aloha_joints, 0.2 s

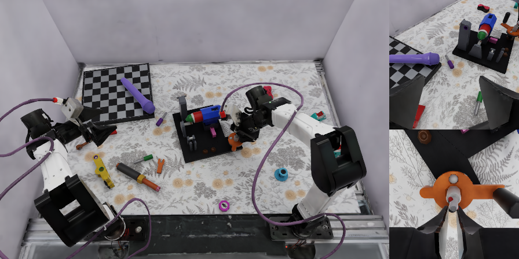R joints 22 97 66 -39 -24 -48, 310 -133 80, 14 49 -86, 96 -27 0, 11. L joints 36 72 50 -27 83 48, 300 323 236, 65 -75 -9, -75 -66 1, 80. Camera -181 24 963, 51 2 -86, 0 -100 -2
[0.636, 1.261, 0.880, -0.470, 1.450, 0.832, 0.87, 0.378, 1.690, 1.145, -0.679, -0.421, -0.834, 0.12]

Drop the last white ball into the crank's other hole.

[0.636, 1.261, 0.880, -0.470, 1.450, 0.832, 0.86, 0.378, 1.704, 1.144, -0.666, -0.422, -0.835, 0.05]
